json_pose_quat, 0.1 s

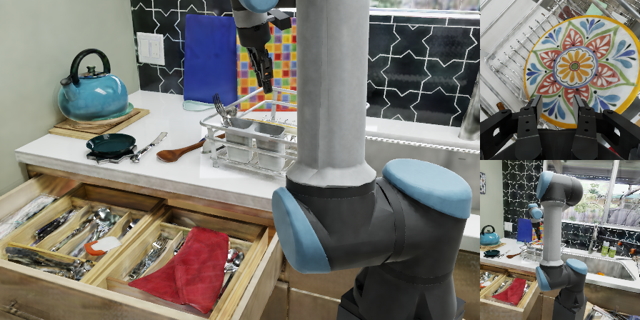R 533 -212 456, -3 -26 -97, -89 44 -9, 39. Camera -221 538 749, 68 -60 -43, -66 -75 0
{"arm": {"position": [0.533, -0.212, 0.456], "rotation": [0.081, 0.517, -0.846, 0.104], "gripper": 0.039}}

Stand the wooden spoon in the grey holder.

{"arm": {"position": [0.633, -0.145, 0.439], "rotation": [0.081, 0.616, -0.777, 0.102]}}
